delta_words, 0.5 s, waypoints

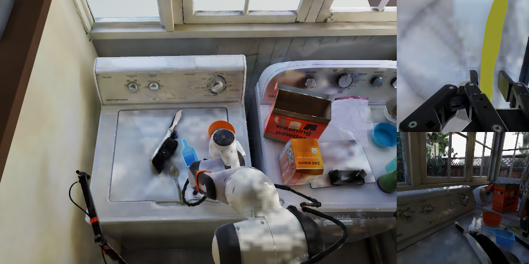R 79 1203 445, 0 100 0, -93 0 37, 29. Camera 1239, 0 88 47, 100 0 0

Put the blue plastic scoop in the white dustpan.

R left 17 up 50 away 12 ccw 9 open 13
